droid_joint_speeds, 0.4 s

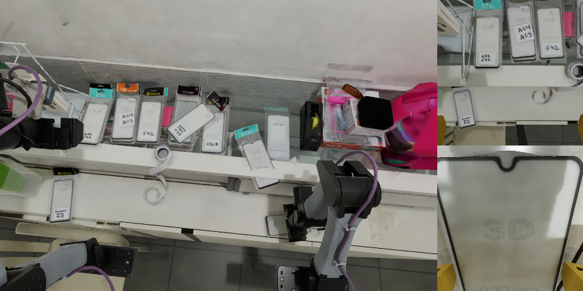R joints 5 133 24 19 0 83, 179 -293 -180, 1 1 -100, -98 -20 -1, 74. L joints 13 77 98 -83 5 11, 277 359 308, 49 2 -87, 1 -100 -1, 93. Camera 54 -26 879, 36 2 -93, 10 -99 1

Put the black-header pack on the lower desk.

[0.00, 0.00, 0.03, -0.03, 0.00, 0.00, 0.28, 0.00, 0.00, 0.00, 0.00, 0.00, 0.00, 0.00]
